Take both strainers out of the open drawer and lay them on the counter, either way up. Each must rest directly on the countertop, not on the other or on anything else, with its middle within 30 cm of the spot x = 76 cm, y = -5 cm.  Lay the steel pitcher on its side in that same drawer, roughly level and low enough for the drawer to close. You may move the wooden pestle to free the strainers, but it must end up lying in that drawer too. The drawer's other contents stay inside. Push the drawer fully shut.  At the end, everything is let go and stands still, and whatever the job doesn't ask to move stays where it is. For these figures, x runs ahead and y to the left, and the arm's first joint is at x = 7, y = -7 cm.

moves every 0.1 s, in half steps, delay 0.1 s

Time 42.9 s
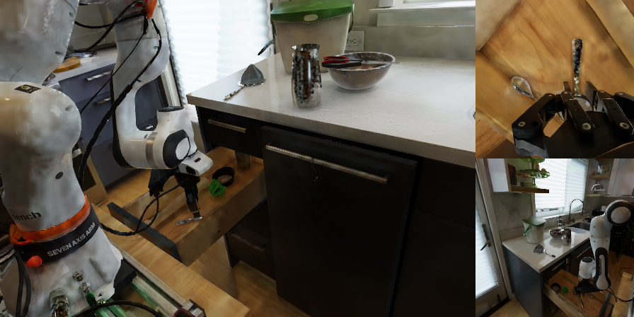C532 R445667442499600499487501599031e435498420

R504540510
R504538510
R504538510
R504536510
R504530510
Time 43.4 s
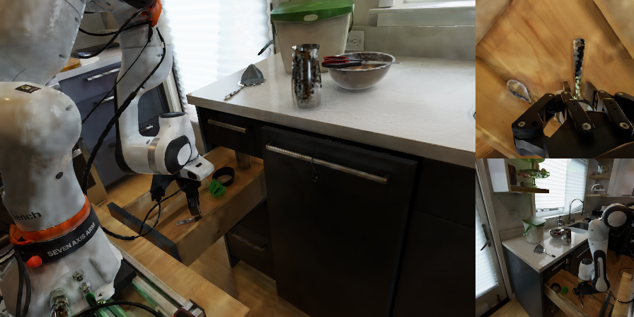C532 R445672442499600499487501599031e436502422

R503526509
R504520507
R504518507
R504516507
R503516509
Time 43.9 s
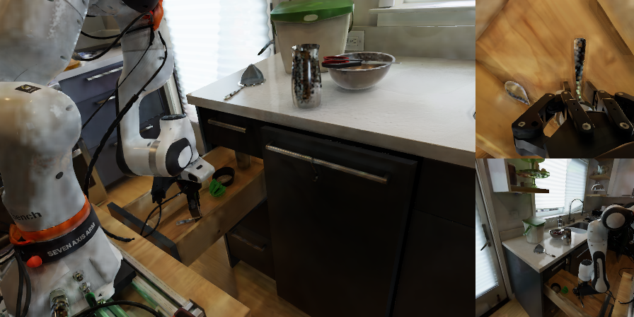C532 R446673442500600499487501599031e436504423

R501516507
R500512506
R500508503
hold
hold
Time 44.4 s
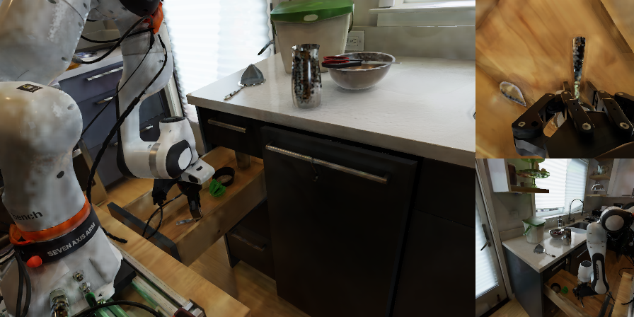C532 R446675443501600500486500599031e435506425

hold
R500502500500500503469
R500502500500500503469
R501502499499500501472
R499502493499500501481
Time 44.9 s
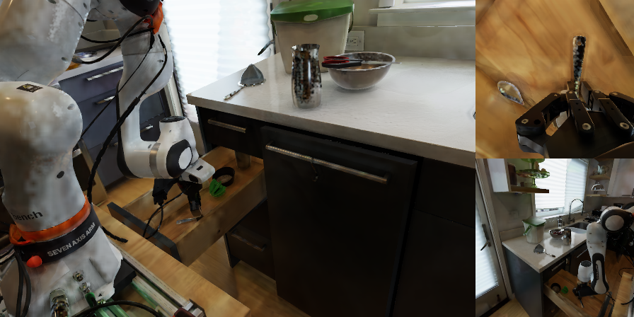C532 R446674444501600500486500599018e435506425

R499502493499500501481
R499502493499500501481
R499502493
R499502493
R499502493
R499502493
R485500495
R473496498
R470468498
R470440498
R469402499
R474364502
R486334505
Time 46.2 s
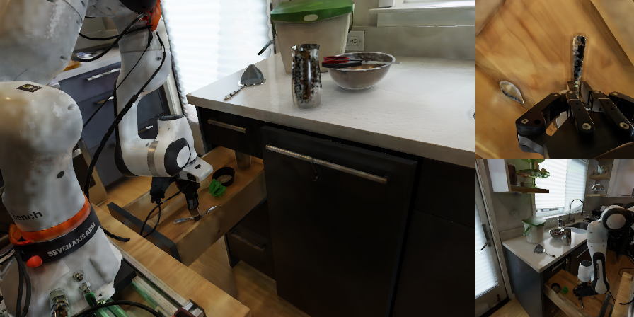C532 R444670444500600500486500599018e434501422

R487358501
R489352497500500500490
R496344496500494500490
R507328499501490501490
R507356499503490500490
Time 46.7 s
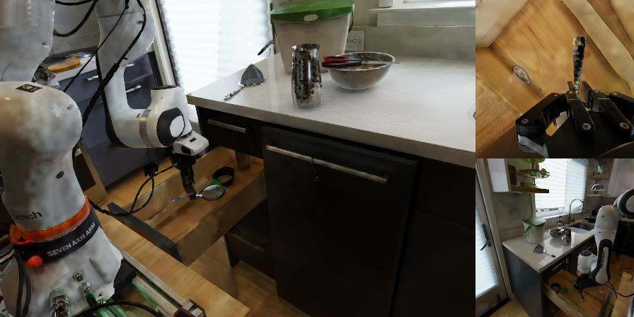C532 R445651446500600499485501599018e429484410

R516346496503488500490
R520342495501484499490
R521328499501480499490
R527316502501478499490
R514356497503484500490
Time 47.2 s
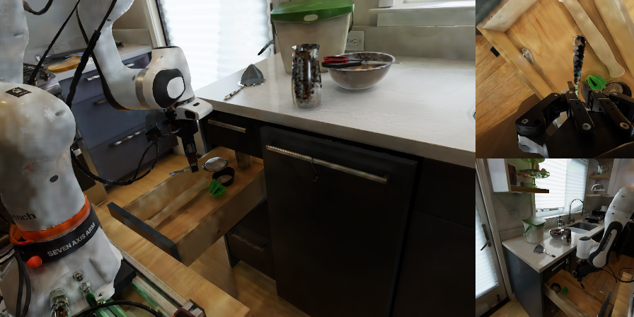C532 R452625449500600498476502597018e423469389

R516356502504484499490
R518356507503482500490
R534348520503480500490
R547340535503478500490
R568352551503476500490
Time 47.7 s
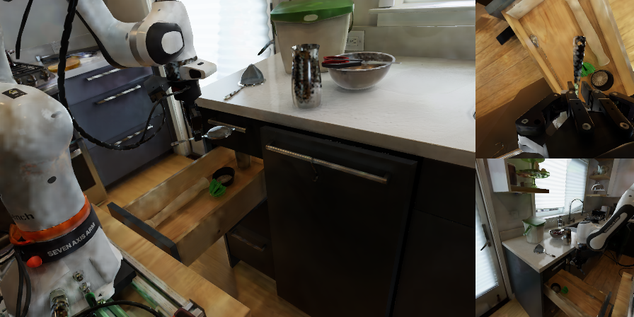C532 R459603451500600499467502594018e414463374

R581370564503476500490
R581408569503480503490
R575440569500482503490
R569466572499484504490
R550484560499486504490
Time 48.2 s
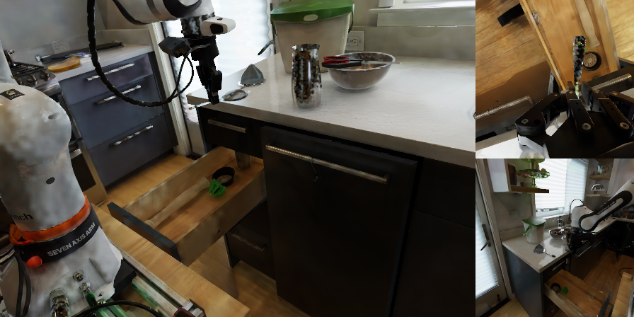C532 R474584461502600500457500590018e414463373

R550492563500488503490
R554494567500488503490
R561492572500486503490
R551490562499488501490
R554492565499488501490
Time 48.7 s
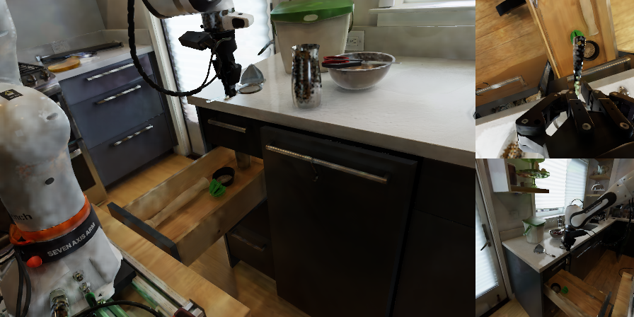C532 R486584470500600500451500587018e423466382

R555492569500488500490
R564492575500488500490
R551490565500488500490
R553494566500488500490
R554498567500488500490
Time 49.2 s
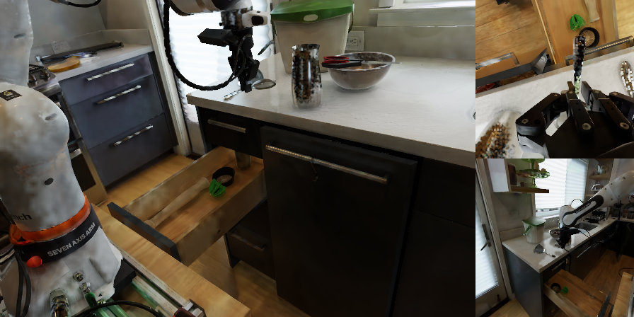C532 R499586480500600500447500585018e432473392

R555498569500488500490
R547496563500490500490
R532506550499490499490
R516512540499492499490
R505514531499494499490
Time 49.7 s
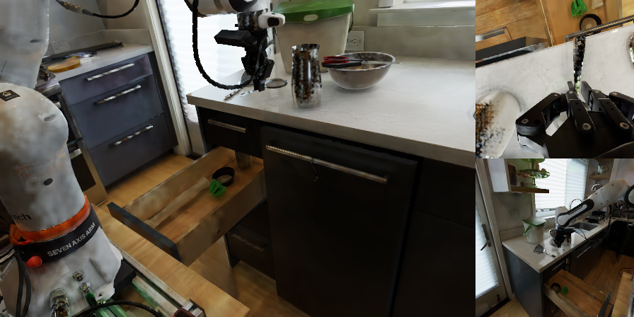C532 R508590487500600500444500583018e439480399

R498510527501494499490
R497502525501494499490
R497496525503494497490
R497494525503494497490
R497494525504494496490
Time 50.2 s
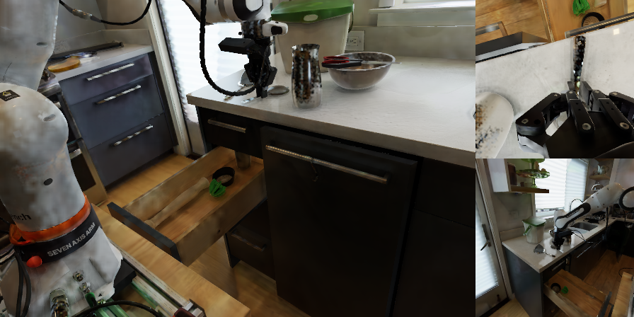C532 R508595488498600498444501583018e441483402

R495498524504496496490
R494498523504496496490
R493496521503496497490
R491494520503496497490
R493494518
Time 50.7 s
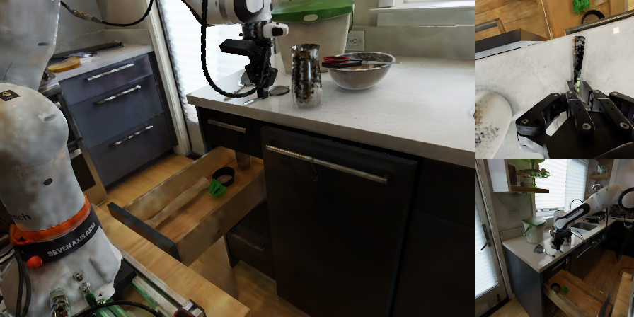C532 R509596489499600499443500582018e441484402

R493494518
R491494520
R493494518
R491494517
R493494513
R497494506
R501494501
R503494497
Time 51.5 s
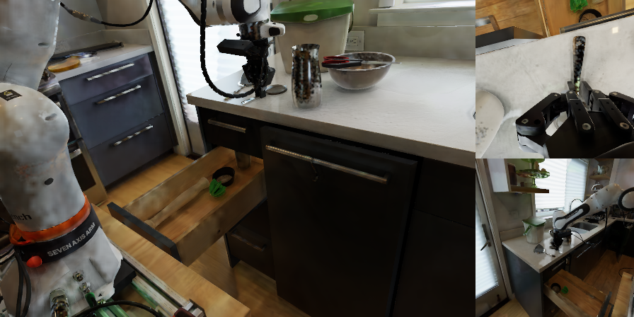C532 R507596491500600500442500581018e441484403

R504494496
R504496496
R501496496
R500498497
R497498497
R497498497
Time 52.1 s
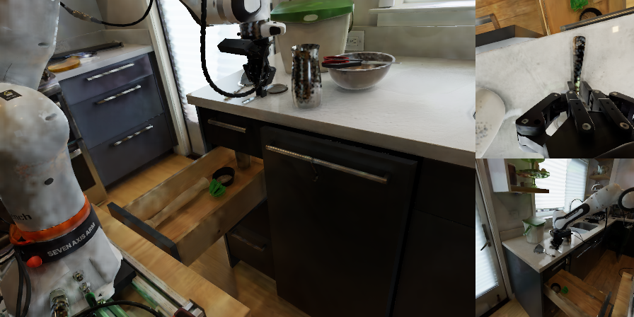C532 R508596491500600500442500581018e441484403

R497498497
R497498497
R497498497
R497498497
R497498497
R497498497
R497498497500500500517
R497498497500500500518
R497498497500500500518
R497498497500500500509
hold
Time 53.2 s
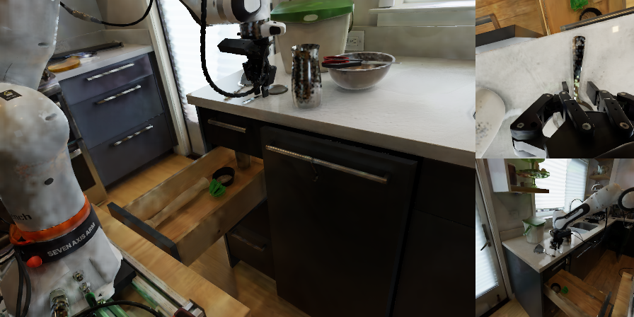C532 R508595491500600500442500581036e441484403

R497500497
R497500497
R497502497
R497502497
R497502497
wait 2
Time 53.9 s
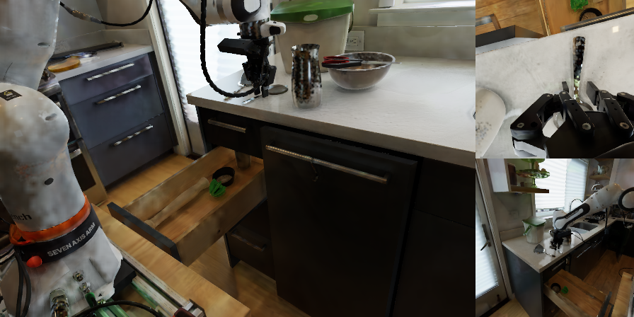C532 R508595491500600500442500581035e441484403

hold
R497462494500510500509
R493426490500520497509
R492398477503534492517
R492382466505540485511
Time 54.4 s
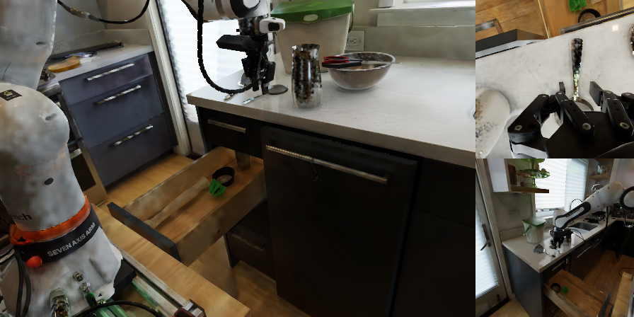C532 R508589490501600501447500585047e438481400

R491394450508544476520
R488410442509544472512
R491432439510542468520
R493448440513540465510
R498462446513536462516
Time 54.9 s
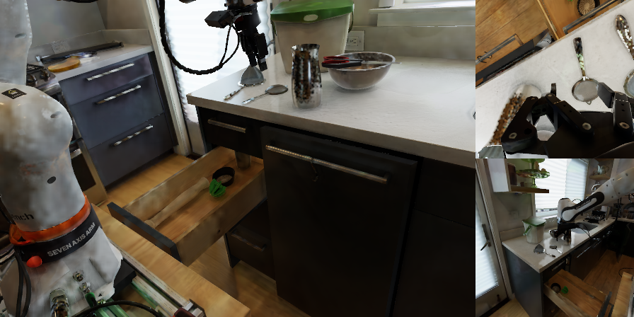C532 R508570481520598502471504596076e428470389

R501468452513534459508
R506474458512532458511
R511478465514530456500
R513484471512526455500
R516486476511524456500
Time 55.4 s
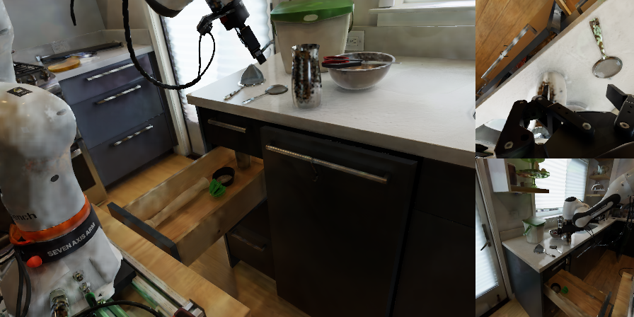C532 R511565472547588499492506599088e421465380

R510492487510516470500
R510494493510514473500
R514494495509514475500
R517496495508514473500
R510498499506510480500
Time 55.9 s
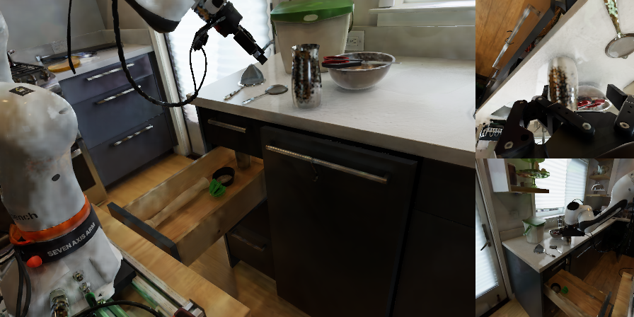C532 R514563468564576496503503600088e418464378

R510498499505510482500
R511498497503510480500
R514498495502512476500
R513500496503512477500
R508504503503508486500
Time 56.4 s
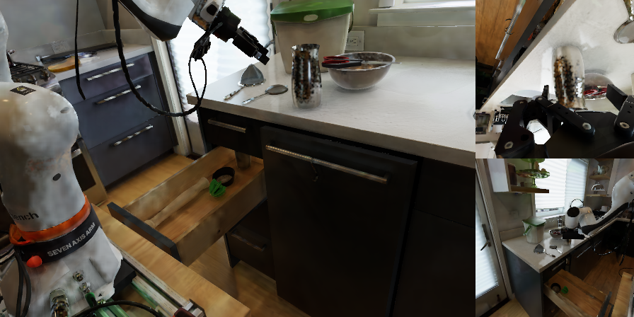C532 R516562466573568493508502600088e418464378

R504506510502504493500
R503506511
R504508513
R503508514
R503508514
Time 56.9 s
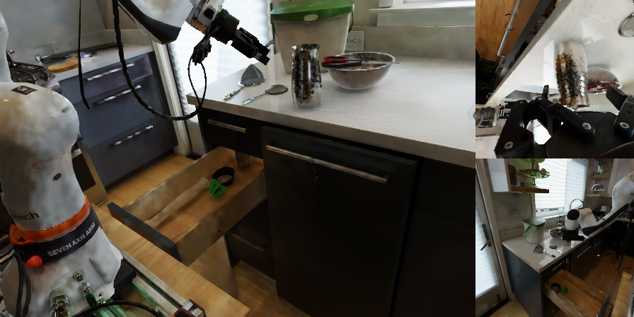C532 R516562465576564492511500599088e418464378

R504506513
R507502510
R508498509
R506498506
R504498501
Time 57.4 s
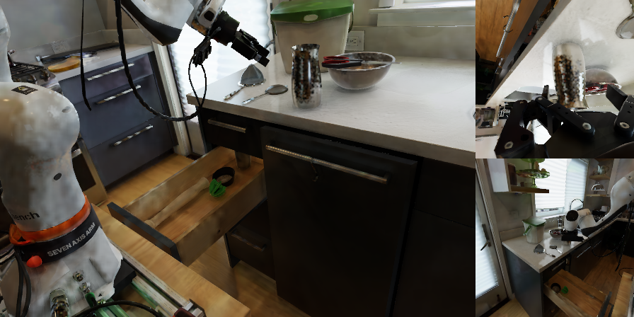C532 R516563466576564491511500599088e419465379

hold
hold
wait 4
R517508497499500484500
R534516495498500469500
R548530492497500456500
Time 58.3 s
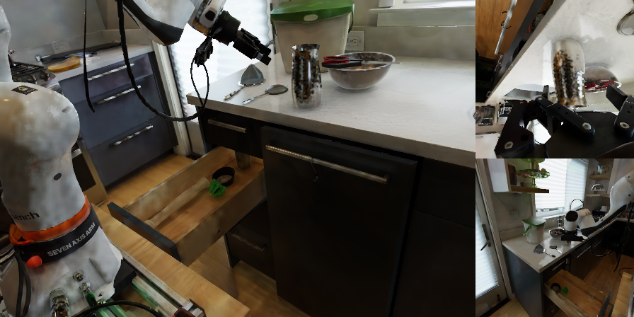C532 R518562467579561491511500599088e419465381

R554544492495502452500
R561550491495502457500
R564548494496500465500
R554534498499500473500
R552524502502500484500
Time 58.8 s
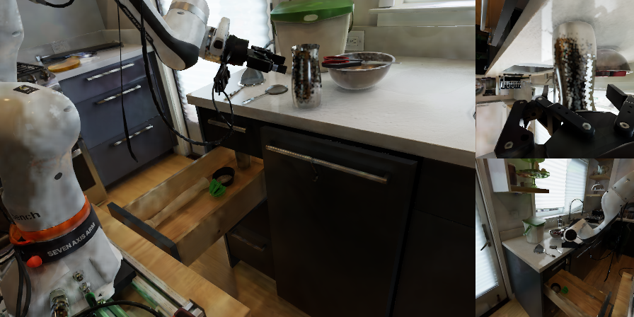C532 R530569464593534489511501599088e424470391

R545518504502500493500
R540514504
R535512502
R530514502
R524516502
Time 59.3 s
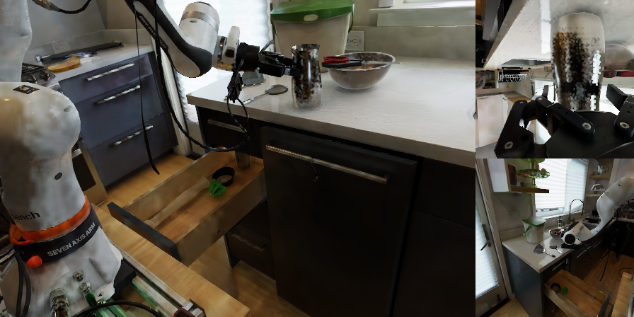C532 R537570464595529489512501599088e427473395

R521518502
R523520500
R524522502
R524522502503498506500
R518520502503498506500
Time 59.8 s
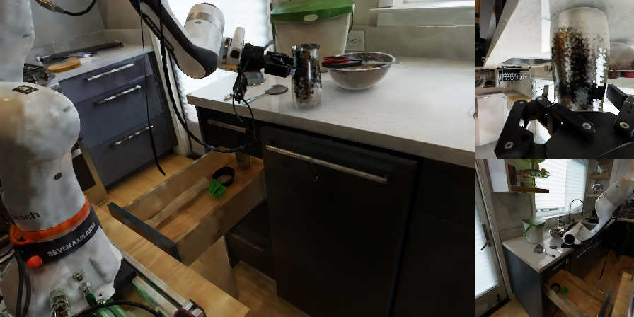C532 R540571463595529488512501599088e428474396

R511518503503498506500
R507516504503498506500
R506514503503498506500
R506514503503498506500
R506514503503498506500
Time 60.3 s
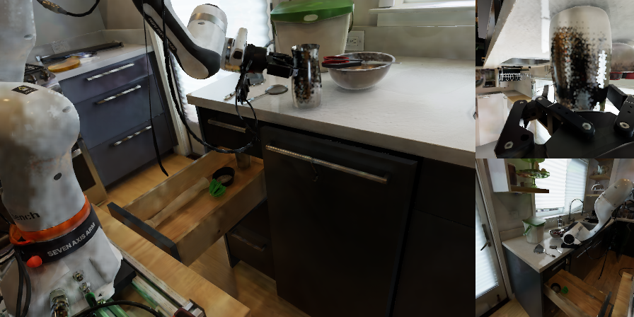C532 R541572463595529488512501599088e429475397

R504512501
R504510501
R501506501
R497502503
R497500503
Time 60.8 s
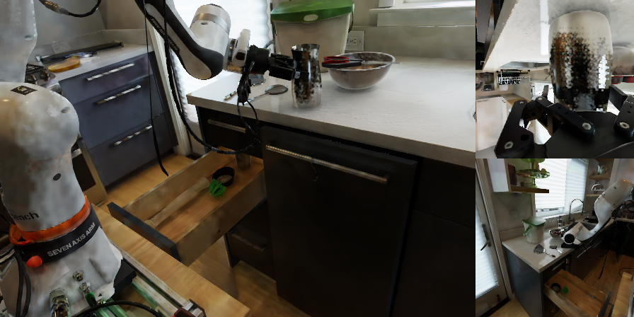C532 R542573463594531489511500599088e430475397

R497498503
hold
hold
hold
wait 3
R499498499500500500460
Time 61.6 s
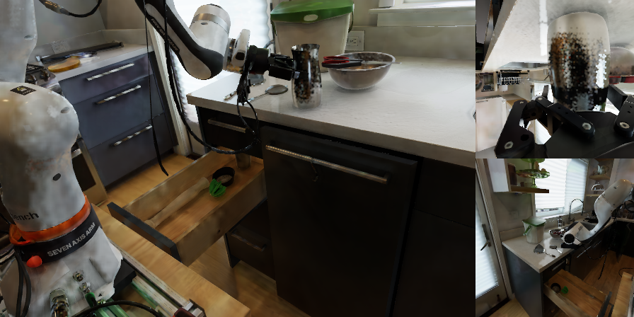C532 R542574464594531489511500599088e430475397

R499498499500500500460
R499498499500500500460
R499498499500500500460
R499498499500500500460
R499498499500500500460
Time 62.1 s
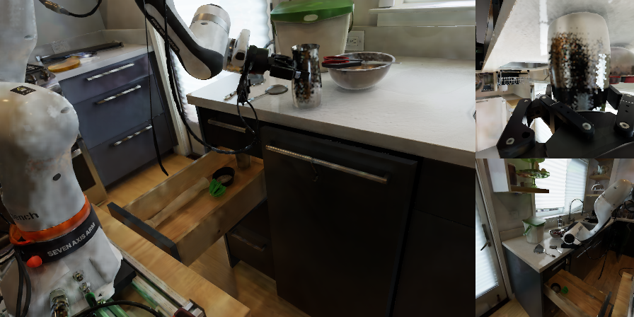C532 R542574464594531489511500599080e430475397

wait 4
R492472494500500506490
R485444490501502510490
R471438487504504527490
R459438481505504543490
R451450478505504551490
R447462476506504552490
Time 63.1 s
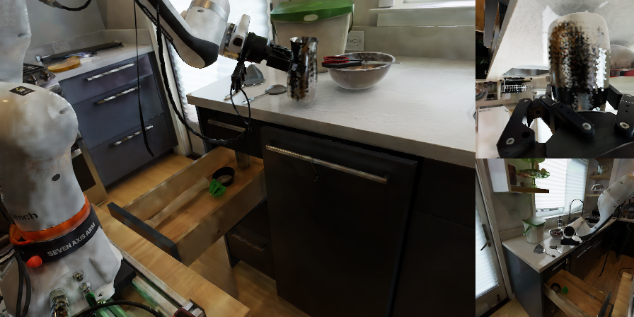C532 R539567463588546488515499599080e427471391

R442478475506502555490
R440490478506502555490
R432496479505498557490
R428496480505496557490
R415498482503490555490
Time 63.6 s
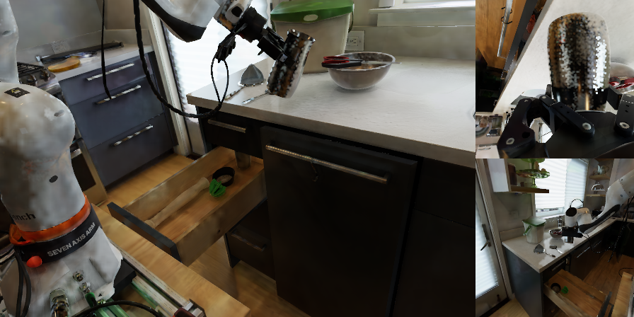C532 R529565460566574488518500598080e423466381

R406500483503486555490
R397502483501480550490
R390506481499476545490
R401506478498478535490
R397506477495476532490
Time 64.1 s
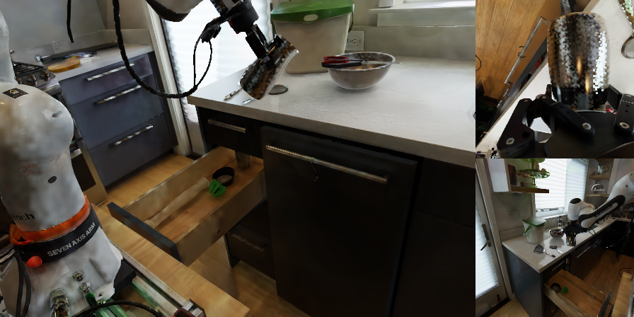C532 R516566460545589494509502600080e420464376

R394508477495476530490
R393508478495474530490
R389508480495474530490
R384508478494472531490
R389506480495472530490
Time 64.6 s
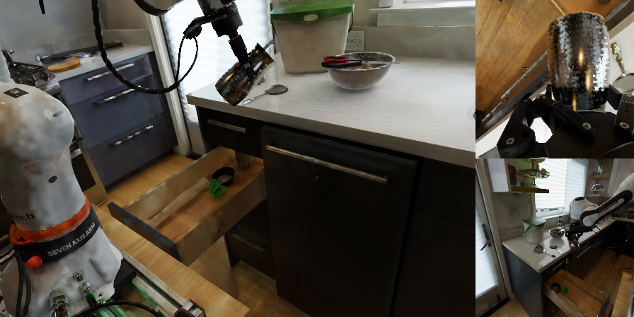C532 R498569458528596497492505600080e415462370

R389510480495472530490
R387514478497472531490
R390518478497472531490
R392524477495472530490
R393530475495472530490
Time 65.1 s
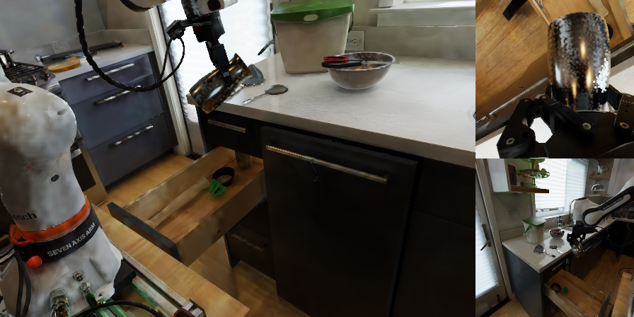C532 R482572456514599498476506597080e412461366

R393536475495472530490
R397544474495472530490
R404550473494474528490
R407556470495474527490
R428542477495480521490
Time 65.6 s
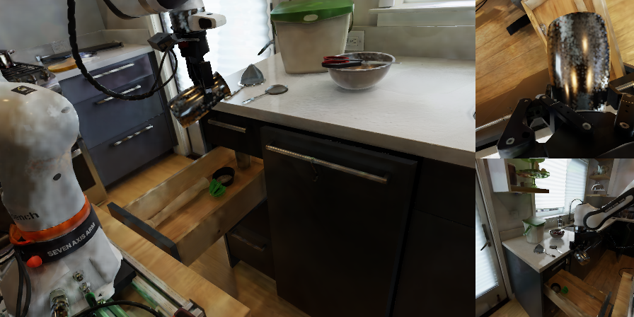C532 R465582452499600495458504591080e411461365

R437550478497482520490
R441558479497482520490
R440572481497480520490
R451562486498486516490
R456568486497486514490
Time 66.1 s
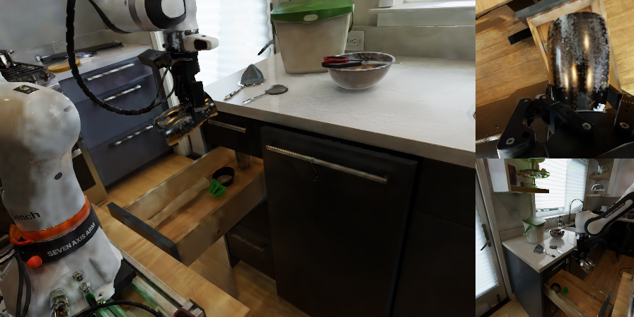C532 R455593447491599490448503585080e411461367

R459574487497486514490
R458584482497484514490
R465570487497488511490
R466574485497488511490
R466576485497488511490
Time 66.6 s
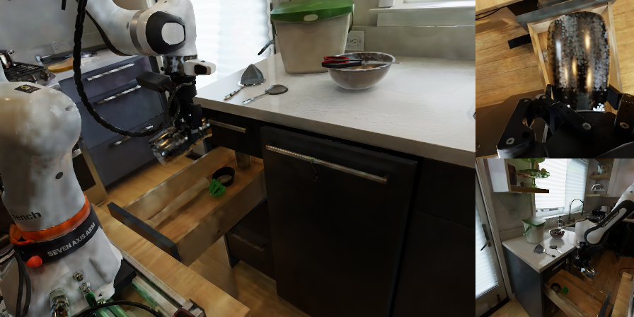C532 R450606443487598486440503580080e415463375

R462584484497486511490
R468570487497490508490
R466574485497490508490
R465578484496488510490
R462586481497486511490
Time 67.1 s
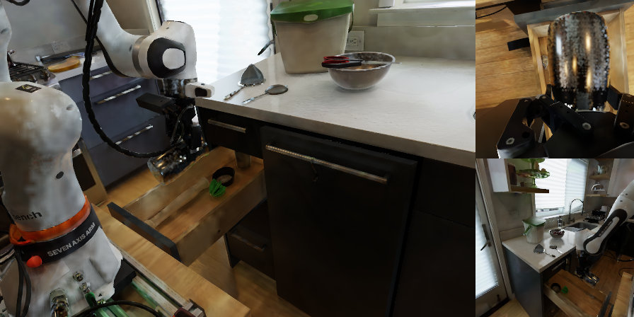C532 R445619440484597483434503575080e418466384

R468572484496490510490
R472576485497492508490
R475582485497492508490
R475590485497490508490
R479574487496492507490
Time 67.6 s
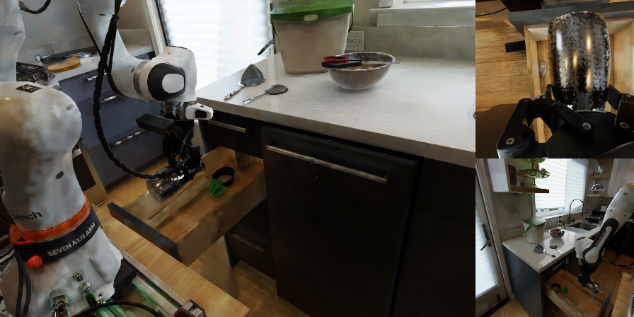C532 R441631437482596480429501570080e422471393

R483580491497494506490
R487584496497496506490
R492574500
R496584501
R500588503
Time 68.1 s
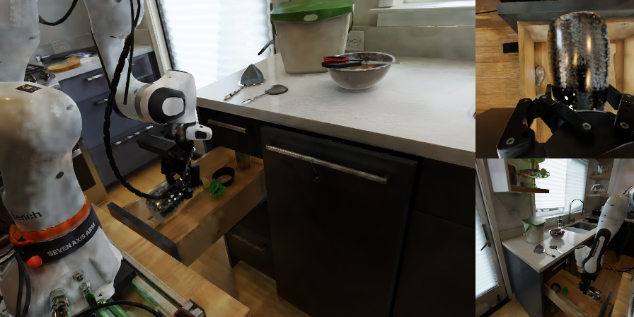C532 R438646434481595477426501567080e427479405

R501582504
R503578503
R504570504
R504560504
R506550503
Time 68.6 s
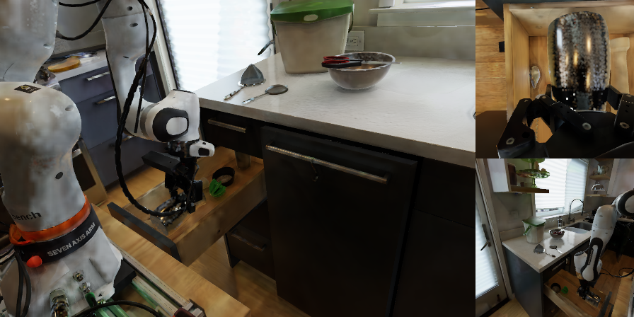C532 R437659435481595477426501567080e431489414

R504542501
R504534501
R503526500
R503524500
R504524499
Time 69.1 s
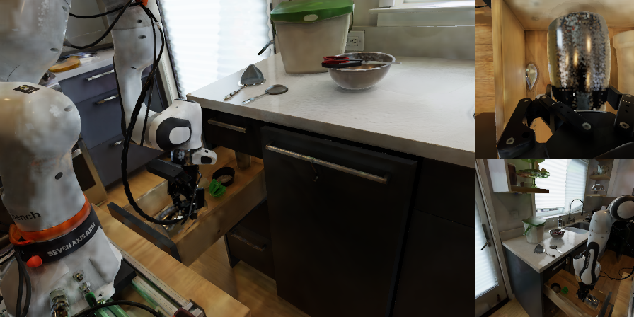C532 R437664435480595477426501567080e433494417

R504526499
R504522499
R503518497
R503512497
R504508496
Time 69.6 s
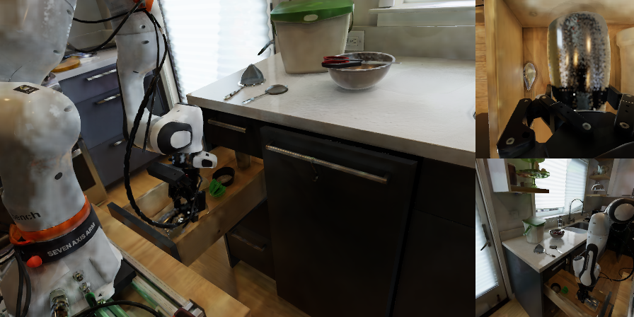C532 R437667435480595477426501567080e434496419

R504506496
R504504496
R503504497
R503504497
hold
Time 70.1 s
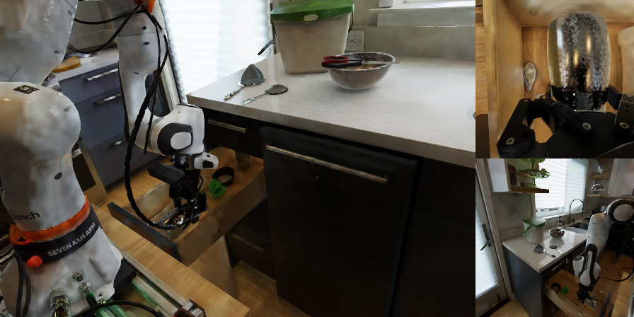C532 R438667435480595477426500568080e434497419

hold
hold
R501502499499500501514
R501502499499500501508
R501502499500500500508
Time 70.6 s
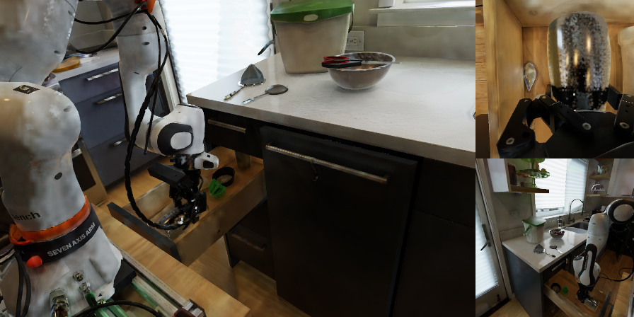C532 R438667435479595477426500568086e435497419

hold
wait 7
R506464509
R512430516
R512394519
R507366516
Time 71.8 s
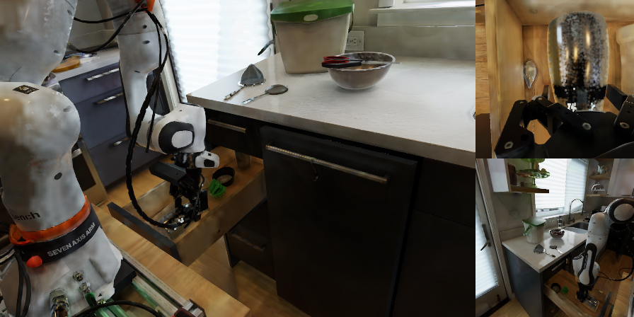C532 R439665437479595478427499568088e434495417

R487348501499498499483
R465342484497498497483
R433354465494498497470
R410368450493500498480
R401404440492500500463
